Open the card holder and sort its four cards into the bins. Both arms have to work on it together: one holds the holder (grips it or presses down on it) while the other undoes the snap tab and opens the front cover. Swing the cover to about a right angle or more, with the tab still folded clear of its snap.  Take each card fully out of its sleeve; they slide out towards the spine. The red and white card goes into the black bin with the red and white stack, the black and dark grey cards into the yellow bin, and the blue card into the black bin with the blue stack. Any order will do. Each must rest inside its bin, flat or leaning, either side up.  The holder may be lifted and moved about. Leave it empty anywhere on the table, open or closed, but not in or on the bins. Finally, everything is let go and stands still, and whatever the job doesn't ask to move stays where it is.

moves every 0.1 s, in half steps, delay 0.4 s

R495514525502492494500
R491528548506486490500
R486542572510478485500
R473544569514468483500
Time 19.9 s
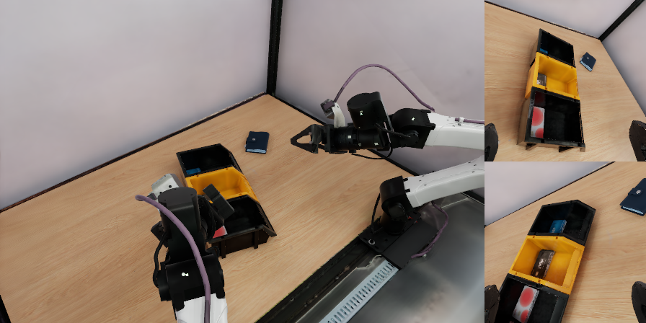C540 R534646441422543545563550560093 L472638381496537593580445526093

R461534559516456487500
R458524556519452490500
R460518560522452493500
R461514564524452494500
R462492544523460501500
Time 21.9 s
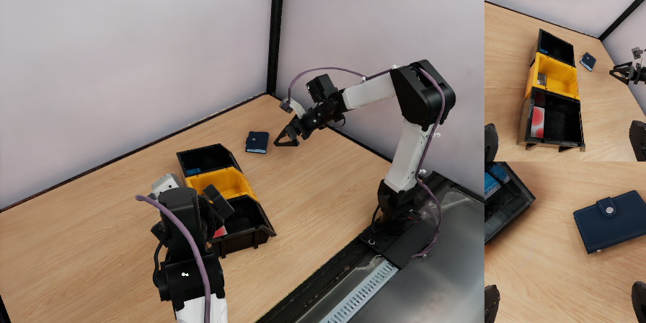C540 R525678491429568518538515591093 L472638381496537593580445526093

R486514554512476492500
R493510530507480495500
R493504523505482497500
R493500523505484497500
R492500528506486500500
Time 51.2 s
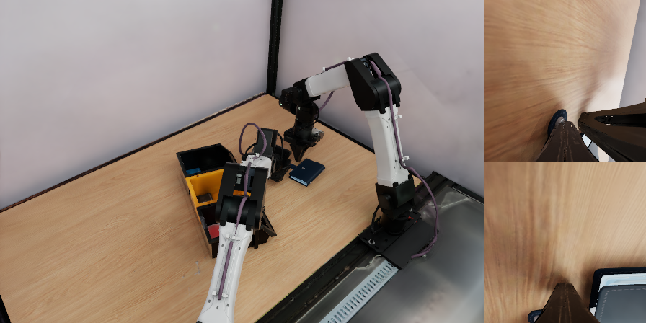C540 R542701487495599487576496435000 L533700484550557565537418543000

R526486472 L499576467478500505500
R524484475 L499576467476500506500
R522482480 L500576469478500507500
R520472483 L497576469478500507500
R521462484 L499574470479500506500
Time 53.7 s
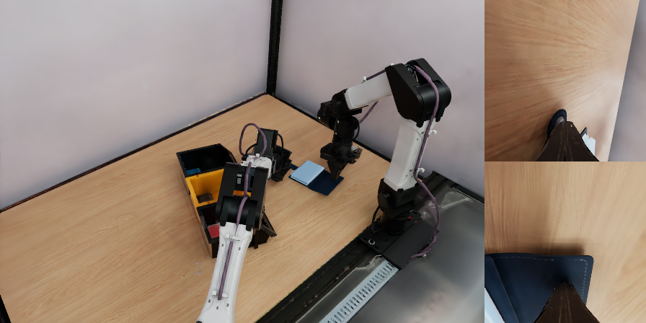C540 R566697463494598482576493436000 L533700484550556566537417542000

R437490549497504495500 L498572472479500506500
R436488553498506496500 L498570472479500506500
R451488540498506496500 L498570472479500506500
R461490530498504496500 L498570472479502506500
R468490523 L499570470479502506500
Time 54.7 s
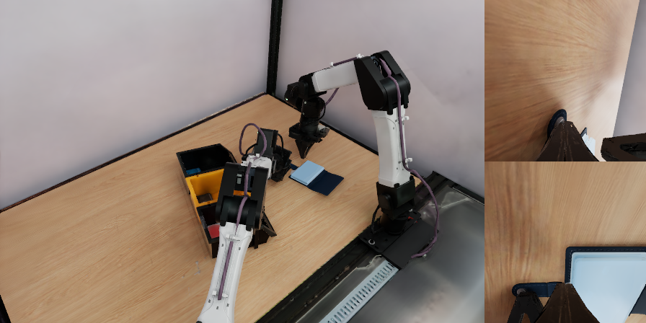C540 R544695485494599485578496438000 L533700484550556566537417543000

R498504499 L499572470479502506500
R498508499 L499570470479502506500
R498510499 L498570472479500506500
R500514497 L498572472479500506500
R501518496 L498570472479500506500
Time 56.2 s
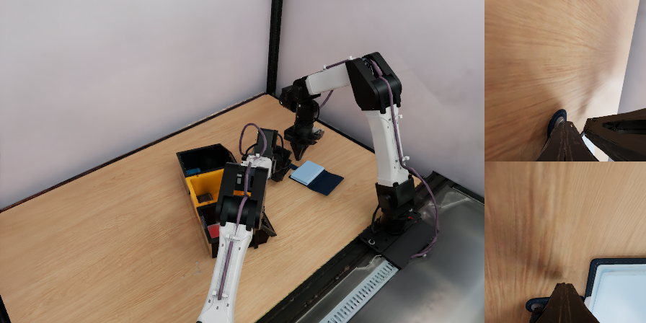C540 R542699486494599485578495437000 L533700484550556566537417543000

L498572472479500506500
L498570472479500506500
L499572470479502506500
R508500496 L498572472479502506500
R514500493 L499572470479502506500
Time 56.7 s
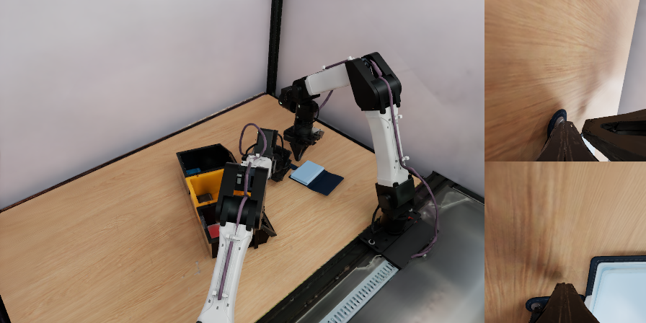C540 R542699485495599485577494437000 L533700484550556566537417543000

R518500489 L498572472479500506500
R518494491 L498570472479500506500
R518486494506500502500 L498570472479500506500
R523488491 L498570472479502506500
R521480491 L498570472479502506500
R521472491 L499570470479502506500
R522462490 L498570472479500506500
R525452489 L498572472479500506500
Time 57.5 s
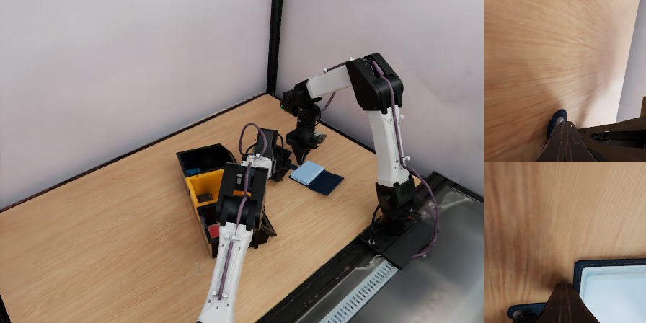C540 R544701482495599484577494437000 L533700484550556566537417543000

R529442485 L498572472479500506500
R530436486 L498570472479502506500
R546430474 L499570470479502506500
R559428461 L499570470479502506500
R579442444 L498570472479500506500
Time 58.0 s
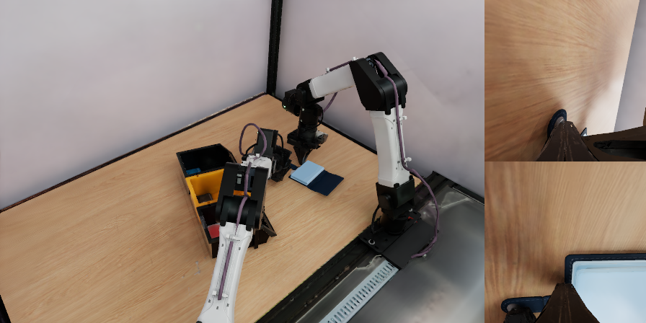C540 R544698482494599485577495437000 L533700484550556566537417543000

R592458429494498495500 L498572472479500506500
R576474441494496495500 L498570472479500506500
R567494452 L498572472479502506500
R561512460502494501500 L498570472479502506500
R551516467504494501500 L499570470479502506500
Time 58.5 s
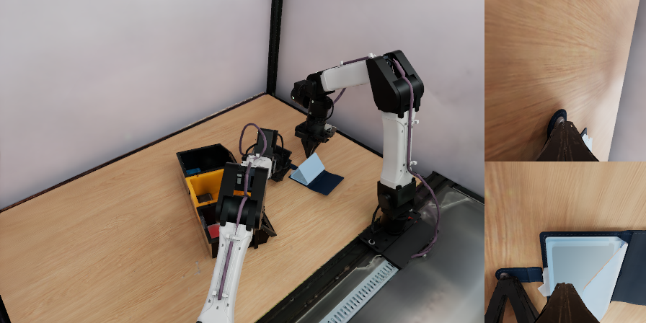C540 R554690474494599485576495435000 L533700484550556566537417542000

R538524483507496504514 L498570472479500506500
R521532502512494505507 L498572472479500506500
R503518505517488504528 L498572472479500506500
R489496504524482502519 L498570472479502506500
R467460508534474500523 L498570472479502506500
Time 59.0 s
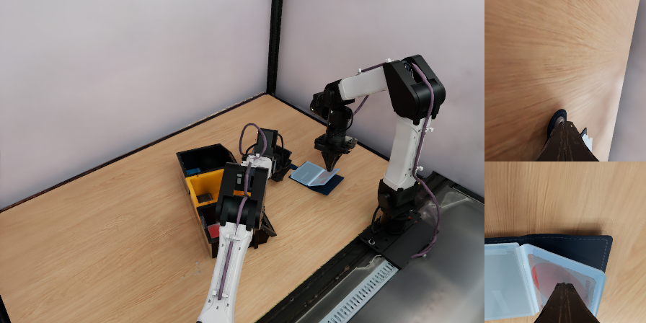C540 R564693464497598481576490435001 L533700484550556566537417542000

R455436507540468500508 L498572472479502506500
R468446507530432502517 L498572472479500506500
R488462511521398502512 L498572472479500506500
R501476514512366502519 L498572472479500506500
R504480514509344502512 L498572472479502506500
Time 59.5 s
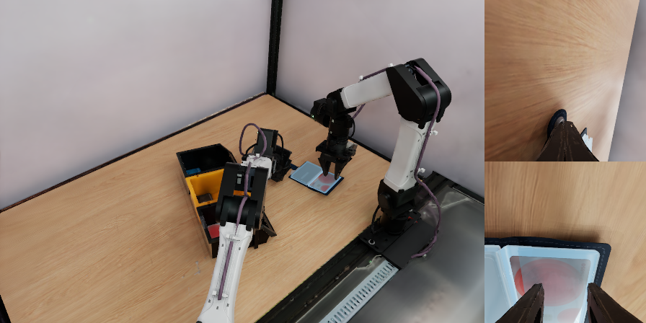C540 R561693462499600492584497447037 L533700484550556566537417543000

R502480513506330502520 L498570472479502506500
R501480514505324504512 L499570470479502506500
R493482515512358508528 L498570472479500506500
R487482518518396513521 L498572472479500506500
R480482520521428515514 L498570472479500506500
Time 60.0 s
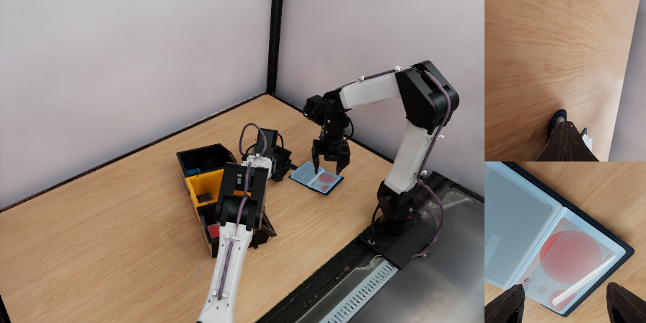C540 R560692462501600497600500509062 L533700484550556566537417543000

R478484520523448519500 L498570472479502506500
R472486524524456521500 L498572472479502506500
R468488523525460524500 L498570472479502506500
R470488519520470520500 L498570472479500506500
R474484518515478516500 L498570472479500506500
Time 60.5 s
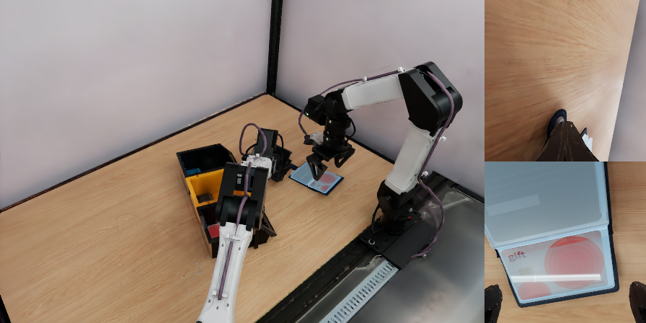C540 R560691463498600501577501564090 L533700484550556566537417543000

R476484516511486515500 L498572472479500506500
R480484512508490512500 L498570472479502506500
R481484510508492512500 L498570472479502506500
R482484509507492511500 L498570472479502506500
R484486507505494510500 L498570472479500506500
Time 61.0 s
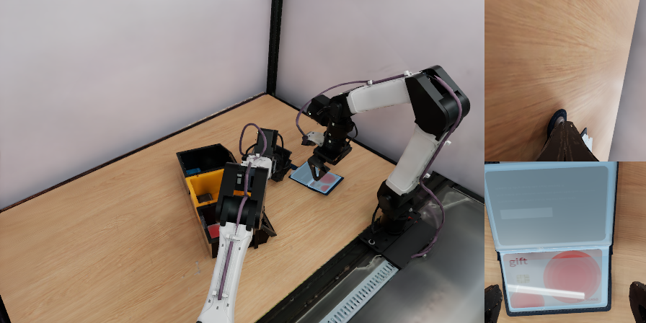C540 R558692465493599508567499574090 L533700484550556566537417543000

R489492504504496508500 L498570472479500506500
R493496502 L498570472479500506500
R496498502 L498572472479502506500
L498570472479502506500
L498570472479502506500
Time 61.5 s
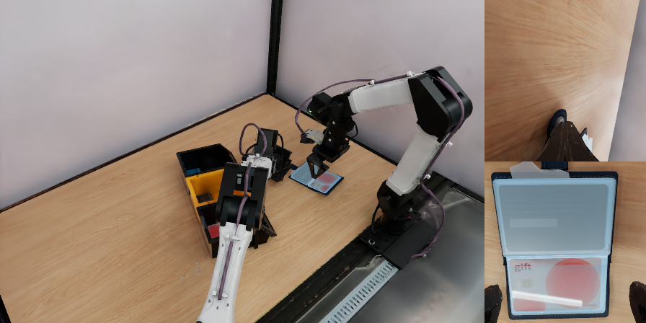C540 R556690465488599510565500576090 L533700484550556566537417543000

R504502498 L498572472479500506500
R504502498 L498570472479500506500
L498572472479500506500
L498572472479502506500
L498570472479502506500
L498570472479502506500
R506514490 L498570472479500506500
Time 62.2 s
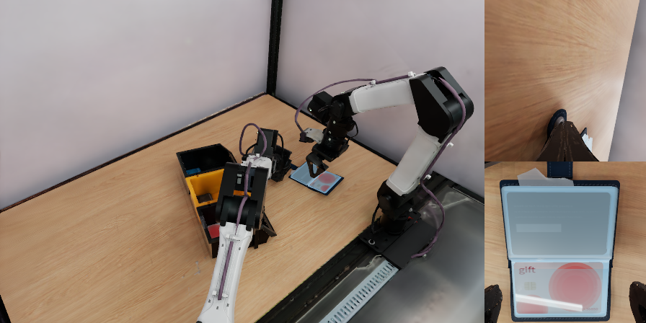C540 R556690465487599510564501577090 L533700484550556566537417543000

R510526482500502497500 L498572472479500506500
R510524482 L498572472479500506500
R505522488 L498570472479502506500
R498520496504504501500 L498570472479502506500
R500520497504506501500 L498572472479502506500
R498520499503506500500 L498572472479500506500
R496516505504504501500 L498570472479500506500
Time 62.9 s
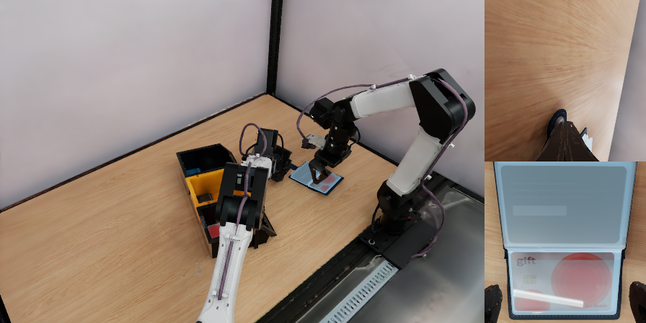C540 R558694462488599508564501577090 L533700484550556566537417543000

R494516508 L498570472479500506500
R495520506 L498570472479502506500
R496522505 L498570472479502506500
R496520505 L498570472479502506500
R499516504 L498572472479500506500
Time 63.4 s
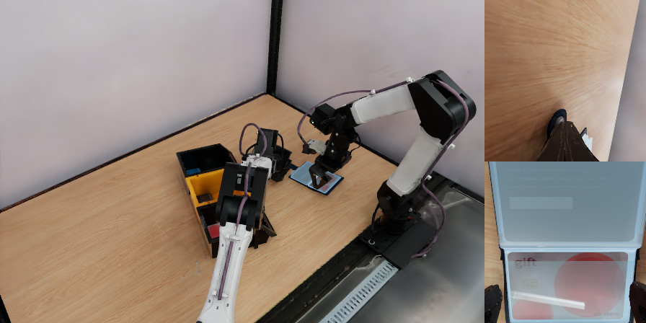C540 R558697461487599509564501577090 L533700484550556566537417543000

R502514501 L498572472479500506500
R503514497497504495500 L498570472479500506500
R504514495497504495500 L498570472479502506500
R504514495497504495500 L498570472479502506500
R504512495495504496500 L498570472479502506500
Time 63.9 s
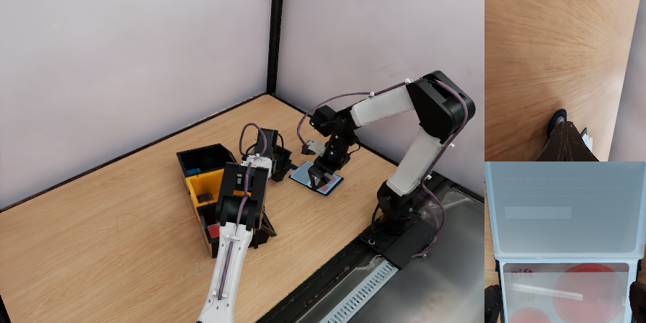C540 R557699462485598512564500577090 L533700484550556566537417543000

R505512497495504496500 L498572472479500506500
R507512495495502496500 L498572472479500506500
R505512494495502496495 L498570472479500506500
R505512494495502496495 L498570472479502506500
R505512494495502496494 L498572472479502506500
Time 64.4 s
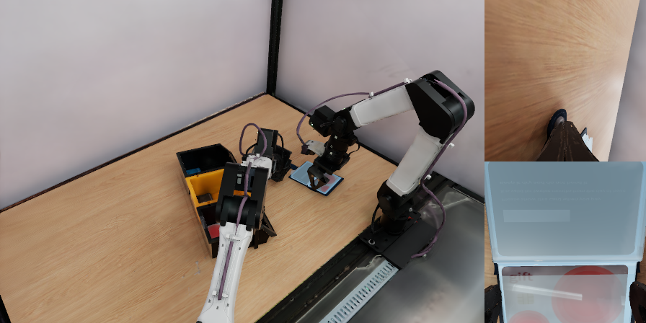C540 R557699462486598512565500576090 L533700484550556566537417543000

R507512495495504496494 L498570472479502506500
R507512495495504496495 L498570472479500506500
R507512495495504496495 L498570472479500506500
R507512495495504496507 L498572472479500506500
R507512495495504496500 L498570472479502506500
R507512495495504496500 L498570472479502506500
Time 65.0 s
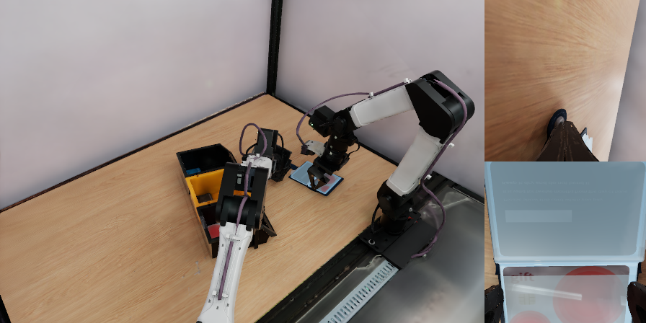C540 R557699462486598512564500577087 L533700484550556566537417543000

R507512495495504496500 L498570472479502506500
R507512495495504496500 L498570472479500506500
R507512495495504496500 L498570472479500506500
R507512495495504496500 L498572472479500506500
R507512495495504496500 L498572472479502506500
R507512495495504496514 L498570472479502506500
R507512495495504496500 L498570472479502506500
R507512495495504496500 L498570472479500506500
R508512494494502495500 L498570472479500506500
R508512494494502495500 L498572472479500506500
